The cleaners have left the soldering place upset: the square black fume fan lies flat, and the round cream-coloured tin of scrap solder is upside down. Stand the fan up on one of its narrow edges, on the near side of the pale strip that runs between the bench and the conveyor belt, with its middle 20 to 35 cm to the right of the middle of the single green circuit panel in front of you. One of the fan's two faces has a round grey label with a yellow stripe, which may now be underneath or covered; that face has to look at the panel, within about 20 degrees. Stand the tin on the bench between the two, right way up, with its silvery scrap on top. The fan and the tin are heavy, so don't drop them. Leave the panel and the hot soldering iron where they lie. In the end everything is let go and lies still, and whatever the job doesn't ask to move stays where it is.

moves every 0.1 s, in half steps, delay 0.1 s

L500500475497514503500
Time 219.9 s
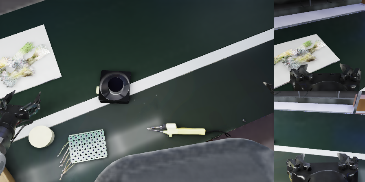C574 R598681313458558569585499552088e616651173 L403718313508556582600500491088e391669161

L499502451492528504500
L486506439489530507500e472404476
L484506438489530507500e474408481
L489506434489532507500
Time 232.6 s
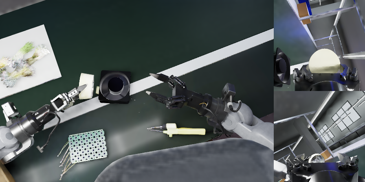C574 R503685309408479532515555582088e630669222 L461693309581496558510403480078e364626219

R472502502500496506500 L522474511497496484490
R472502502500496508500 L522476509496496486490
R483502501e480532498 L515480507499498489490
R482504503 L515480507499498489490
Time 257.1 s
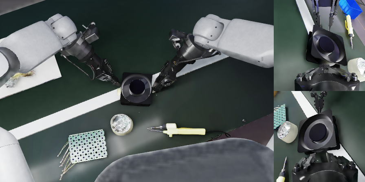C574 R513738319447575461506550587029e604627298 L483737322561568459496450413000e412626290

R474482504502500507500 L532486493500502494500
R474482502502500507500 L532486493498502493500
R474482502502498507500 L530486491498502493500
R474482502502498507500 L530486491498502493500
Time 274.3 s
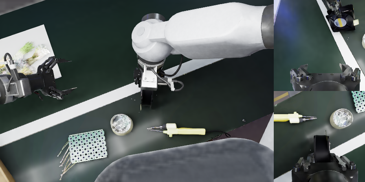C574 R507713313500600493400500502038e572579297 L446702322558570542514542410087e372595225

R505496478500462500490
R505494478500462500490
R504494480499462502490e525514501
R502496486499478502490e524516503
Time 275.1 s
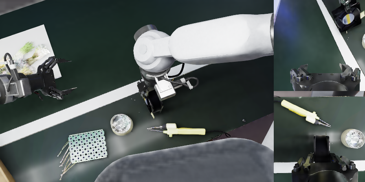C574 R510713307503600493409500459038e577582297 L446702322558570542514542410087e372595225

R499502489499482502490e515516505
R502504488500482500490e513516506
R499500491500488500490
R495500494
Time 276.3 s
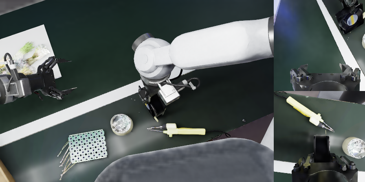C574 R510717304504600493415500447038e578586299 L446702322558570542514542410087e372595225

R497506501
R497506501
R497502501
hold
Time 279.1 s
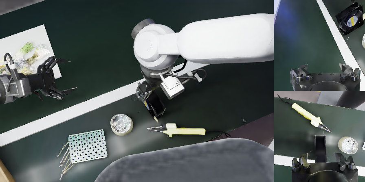C574 R510701304504600494416500446070e584579292 L446702322558570542514542410087e372595225

hold
hold
hold
hold
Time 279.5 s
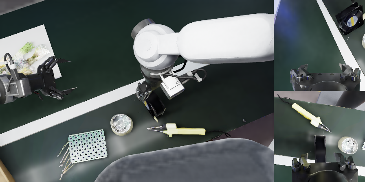C574 R510701304504600494416500446070e584579292 L446702322558570542514542410087e372595225

hold
hold
hold
hold
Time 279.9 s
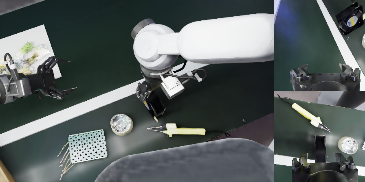C574 R510701304503600494416500446070e584579292 L446702322558570542514542410087e372595225

hold
hold
hold
hold
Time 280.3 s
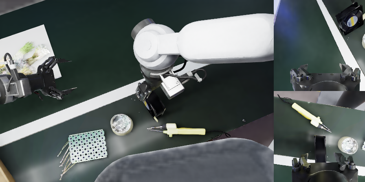C574 R510701304503600494416500446070e584579292 L446702322558570542514542410087e372595225

done
